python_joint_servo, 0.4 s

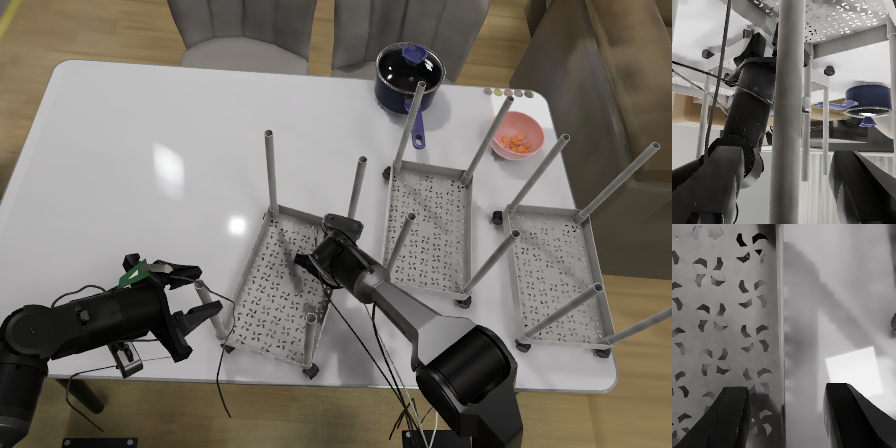R joints 37 115 -86 -16 52 64, 355 -56 62, 22 -8 -97, -23 -97 3, 33. L joints 1 60 -47 -55 61 -109, 232 146 265, 50 -67 -55, 80 60 -1, 41. Camera -3 -2 919, 48 -4 -88, 5 -100 8
right.servo_j([0.652, 2.012, -1.494, -0.273, 0.915, 1.124])
right.gripper.move(0.033)
left.servo_j([0.026, 1.056, -0.825, -0.952, 1.060, -1.901])
left.gripper.move(0.041)

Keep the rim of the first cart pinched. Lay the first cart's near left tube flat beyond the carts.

right.servo_j([0.650, 2.026, -1.490, -0.260, 0.908, 1.117])
right.gripper.move(0.000)
left.servo_j([0.020, 1.060, -0.828, -0.951, 1.056, -1.903])
left.gripper.move(0.000)
